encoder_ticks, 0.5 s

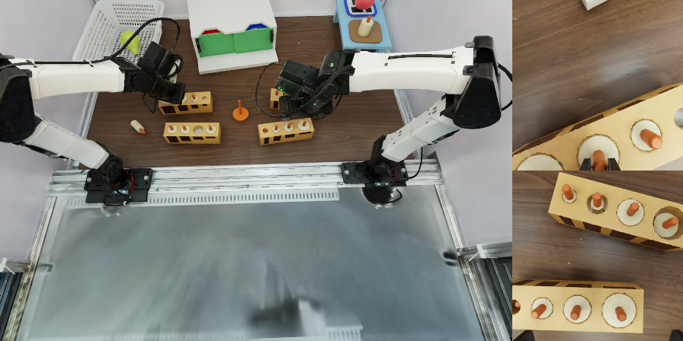R joints 68 80 60 -57 20 57, 158 -166 130, 40 6 -91, 16 -99 1, 89. L joints -40 80 44 -24 -11 -17, 273 219 76, 49 -16 -86, -32 -95 -1, 9. Camera -291 -23 746, 39 -1 -92, -3 -100 0
2825,2958,2734,1396,2278,2692,89,1597,2961,2545,1774,1921,1850,9

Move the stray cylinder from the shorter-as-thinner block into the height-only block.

2825,2958,2734,1396,2278,2692,89,1594,2922,2621,1668,1920,1848,0
